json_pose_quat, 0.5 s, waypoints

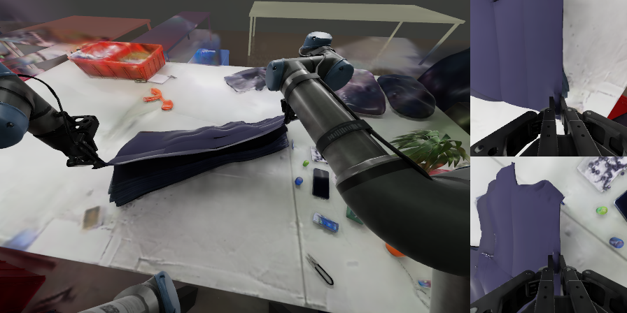R 793 -152 228, 2 1 -100, -80 -61 -2, 10. L 433 535 248, 0 -1 -100, -91 -41 1, 9. Camera 215 9 680, 59 9 -80, 15 -99 0
{"right": {"position": [0.793, -0.152, 0.228], "rotation": [0.008, -0.896, 0.444, -0.005], "gripper": 0.010}, "left": {"position": [0.433, 0.535, 0.248], "rotation": [0.004, 0.840, -0.542, 0.001], "gripper": 0.009}}

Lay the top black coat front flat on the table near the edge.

{"right": {"position": [0.684, -0.246, 0.285], "rotation": [0.008, -0.872, 0.489, -0.007], "gripper": 0.000}, "left": {"position": [0.397, 0.475, 0.307], "rotation": [0.004, 0.810, -0.586, 0.002], "gripper": 0.000}}
